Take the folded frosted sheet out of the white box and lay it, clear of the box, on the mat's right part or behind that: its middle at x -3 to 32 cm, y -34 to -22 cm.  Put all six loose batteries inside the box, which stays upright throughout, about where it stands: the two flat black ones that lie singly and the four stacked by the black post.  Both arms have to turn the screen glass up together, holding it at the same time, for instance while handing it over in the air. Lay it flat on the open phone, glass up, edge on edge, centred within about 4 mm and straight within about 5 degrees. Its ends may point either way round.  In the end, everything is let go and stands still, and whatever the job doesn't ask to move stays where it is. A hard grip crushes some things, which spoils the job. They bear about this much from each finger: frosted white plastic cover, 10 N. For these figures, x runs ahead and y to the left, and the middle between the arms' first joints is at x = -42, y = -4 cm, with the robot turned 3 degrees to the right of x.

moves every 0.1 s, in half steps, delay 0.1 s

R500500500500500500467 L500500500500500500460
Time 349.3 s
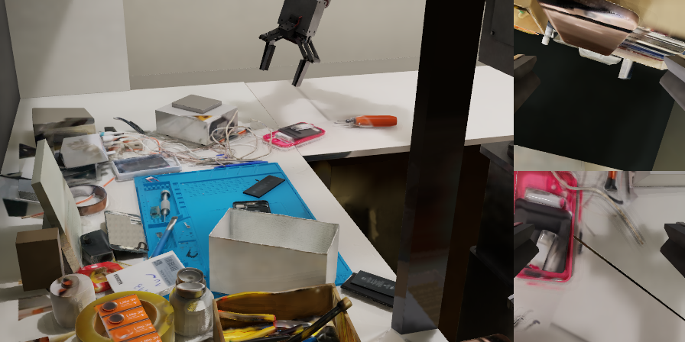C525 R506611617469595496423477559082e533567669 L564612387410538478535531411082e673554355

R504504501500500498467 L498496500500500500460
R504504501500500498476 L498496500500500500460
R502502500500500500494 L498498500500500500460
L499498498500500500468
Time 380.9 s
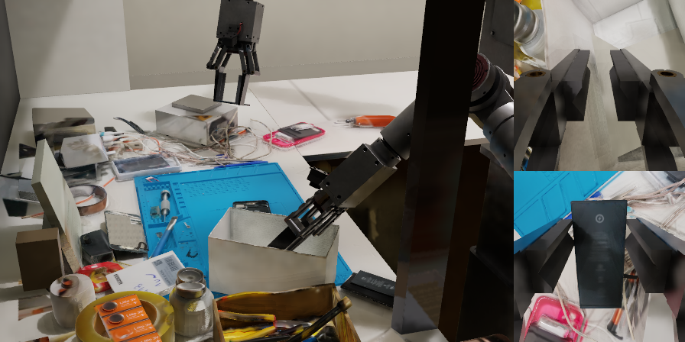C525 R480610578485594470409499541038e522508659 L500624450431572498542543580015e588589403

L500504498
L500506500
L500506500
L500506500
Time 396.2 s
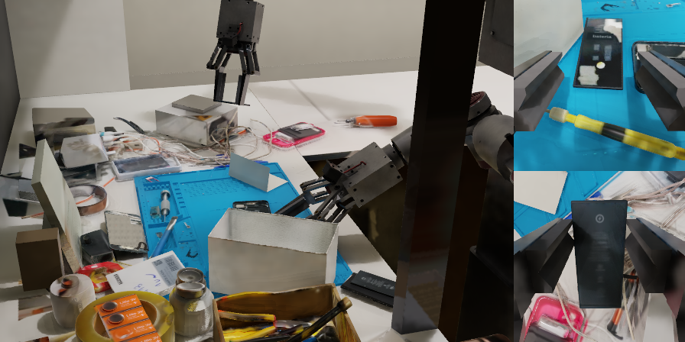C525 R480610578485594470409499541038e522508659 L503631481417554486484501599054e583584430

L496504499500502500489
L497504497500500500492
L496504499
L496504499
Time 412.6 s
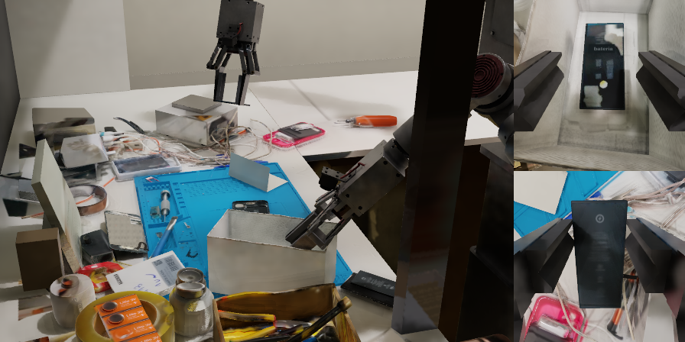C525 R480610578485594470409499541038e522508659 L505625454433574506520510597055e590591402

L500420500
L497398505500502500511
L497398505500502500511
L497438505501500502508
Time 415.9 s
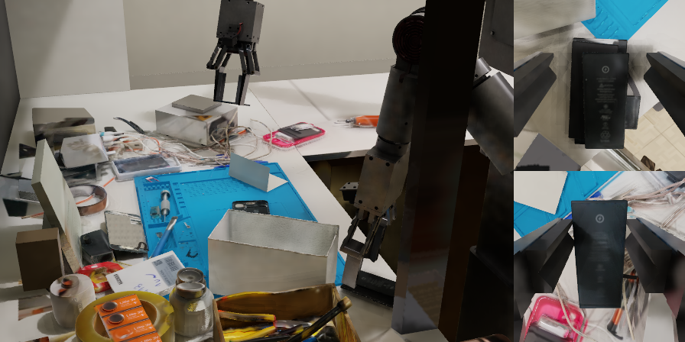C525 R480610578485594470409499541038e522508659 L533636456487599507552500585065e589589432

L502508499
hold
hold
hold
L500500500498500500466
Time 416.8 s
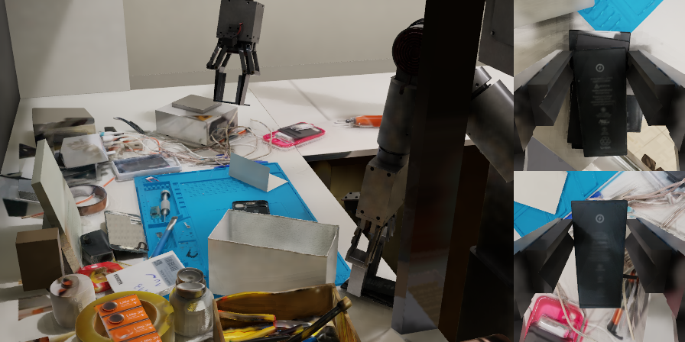C525 R480610578485594470409499541038e522508659 L534639455488599507552500585040e590591432

L500498500500500500491
hold
hold
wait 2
L500500500500500500514
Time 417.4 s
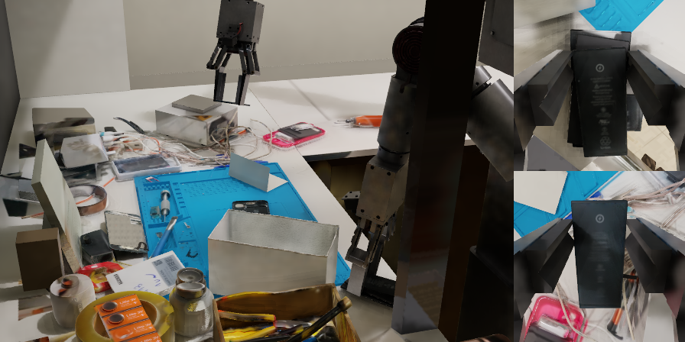C525 R480610578485594470409499541038e522508659 L534638455488599506552501585040e590591432

L500500500500500500507
L500500500500500500505
hold
hold
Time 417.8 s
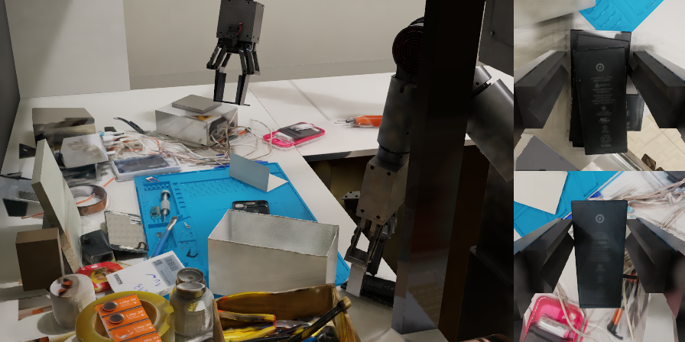C525 R480610578485594470409499541038e522508659 L534638455488599506552501585048e590591432

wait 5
L503500497498504500500e498500500
L510502494499510498500e499500498
L512502493499512498500e500500498
L507500496499506498500e500500498
hold
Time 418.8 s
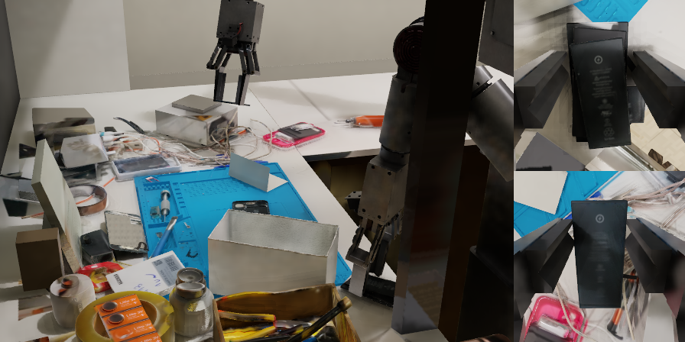C525 R480610578485594470409499541038e522508659 L535638454490599506557501582048e590591432

hold
hold
hold
L500500500500500500484
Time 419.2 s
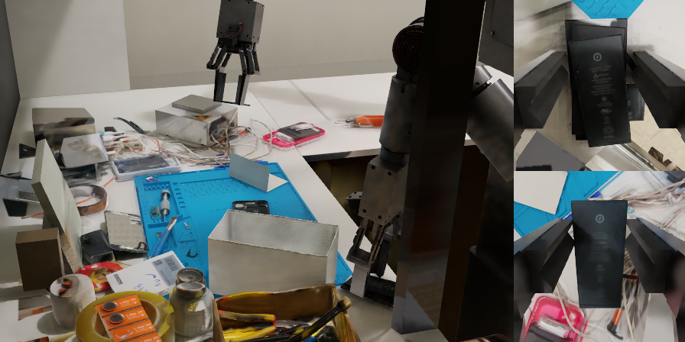C525 R480610578485594470409499541038e522508659 L536638454490599506558501582048e590591432

L498500500500500500484
L500500500500500500490
L500500500500500500493
L500500500500500500493
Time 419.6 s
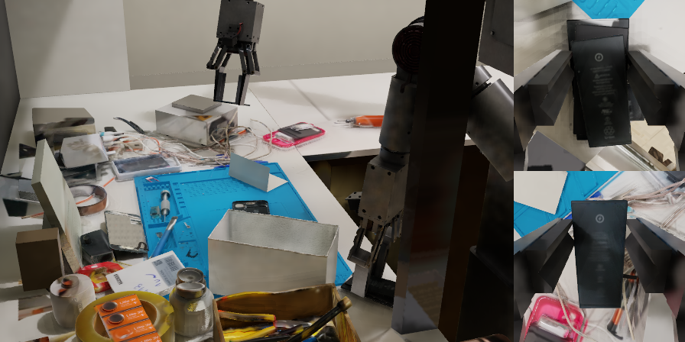C525 R480610578485594470409499541038e522508659 L536638454490599506558501582040e589590432

L500500500500500500493
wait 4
L494486499499496504490e496498499
L485450494497486512490e485488500
L478412490497476522490e475478502
L476394488496474526490e470472503
L483402487498476524490e470472503
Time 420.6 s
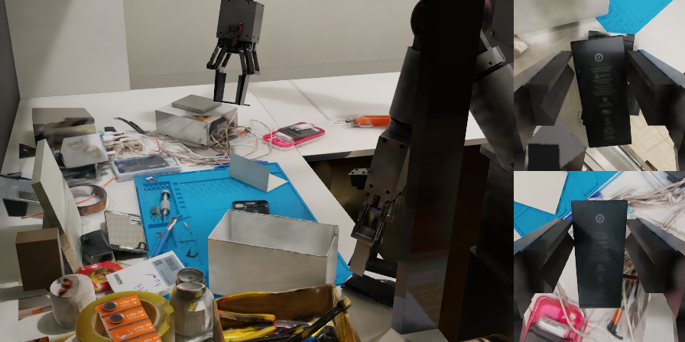C525 R480610578485594470409499541038e522508659 L533626453480598502545507589040e587588432

L487432493499484518490e481480501
L495472497498494508490e492492500
L498494500
hold
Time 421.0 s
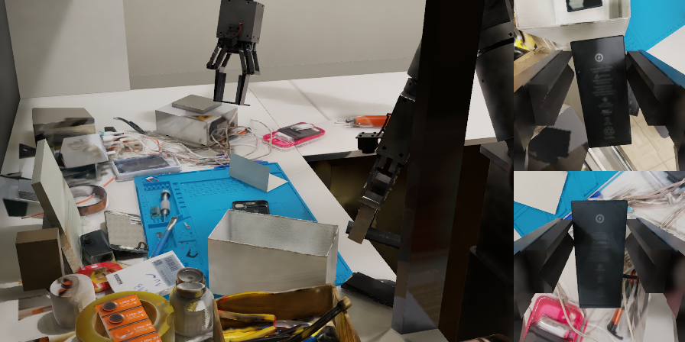C525 R480610578485594470409499541038e522508659 L531615452470595499536512593040e583584433

hold
hold
L466484506503500511490e495496495
L390442520505500536490e481484485
L339402526507500553490e470474480
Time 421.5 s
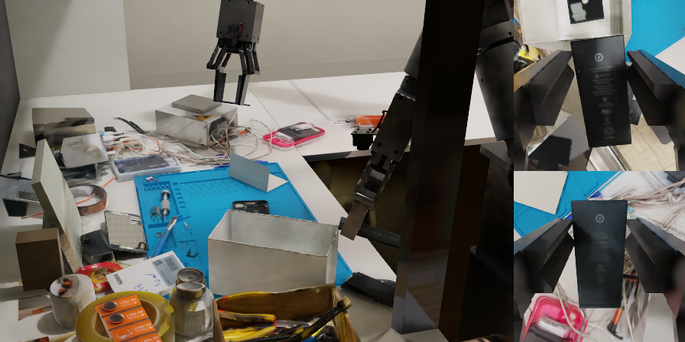C525 R480610578485594470409499541038e522508659 L525612453463593501534513593040e582583432

L368408518505500545490e473476483
L441454506501500521490e488488491
L487490501
hold
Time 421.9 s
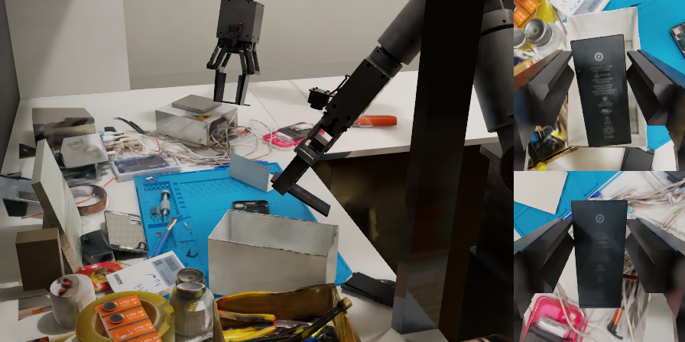C525 R480610578485594470409499541038e522508659 L504598456442582503531518593040e578580429

hold
hold
L492532498507492496490e514514503
L479610495520476485490e544542513
L483680487525466475490e569562521
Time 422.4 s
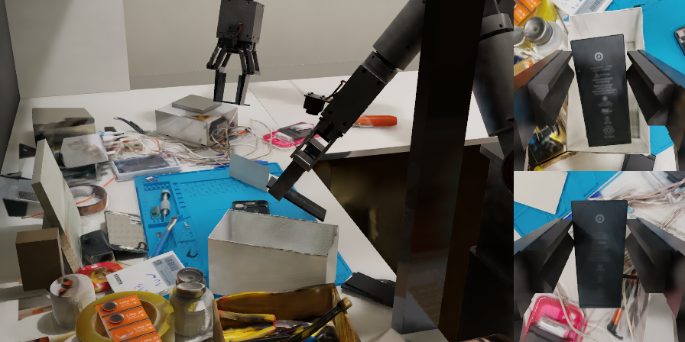C525 R480610578485594470409499541038e522508659 L501607455445583504524511596040e582583430

L501666488518472478490e561550519
L510584494507488487490e531524508
L504520501
hold
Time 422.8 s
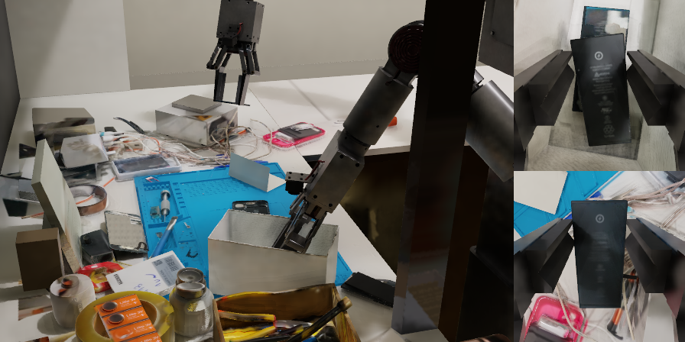C525 R480610578485594470409499541038e522508659 L501629453453588504513502599040e589590432

hold
hold
L500500500502500500514
L500500500500500500507
hold
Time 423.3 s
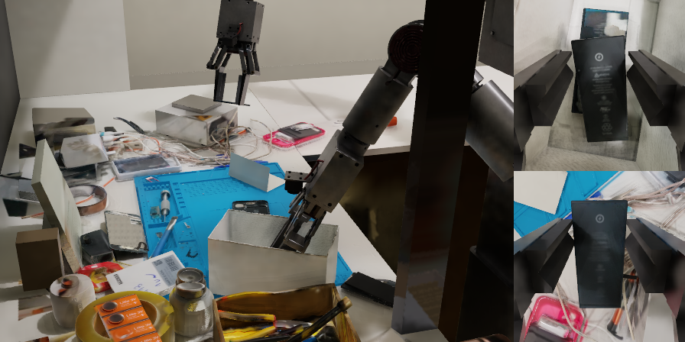C525 R480610578485594470409499541038e522508659 L501628454453588504513502599045e589590432

hold
hold
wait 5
L506494500e500500500
L523478498499500498500e496496501
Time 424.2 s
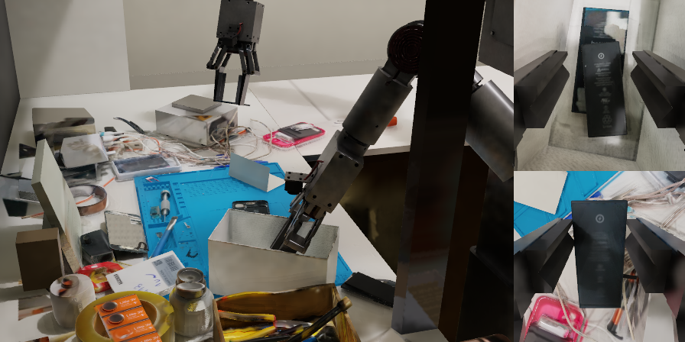C525 R480610578485594470409499541038e522508659 L501628454453588504513502599047e589590432

L543458494495500495500e489490501
L558442492493502494500e483484504
L569436486491504494500e481482503
L575440480489504495500e481480503
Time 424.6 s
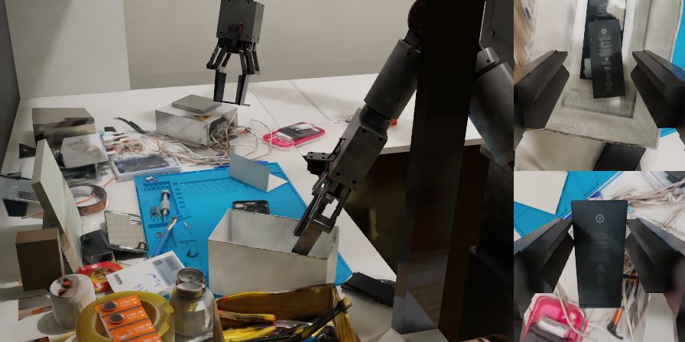C525 R480610578485594470409499541038e522508659 L512619452457590501513505599047e587588433

L570448476489504495500e483482504
L557460477491502496500e484484504
L534474486494500499500e491488504
L514490495e496496501
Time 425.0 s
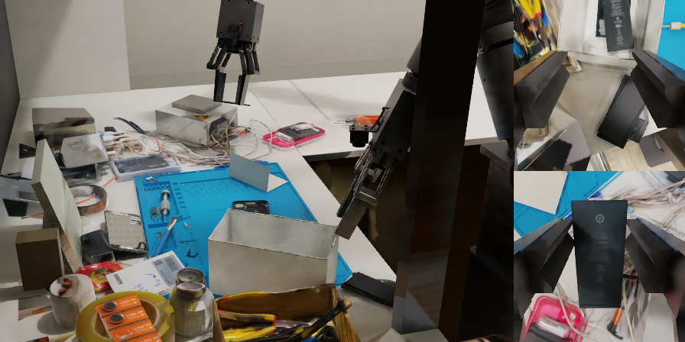C525 R480610578485594470409499541038e522508659 L525610447460592495515512598047e584584434

hold
hold
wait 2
L501512502497506495500e500502500
L508546508494522484500e507508498
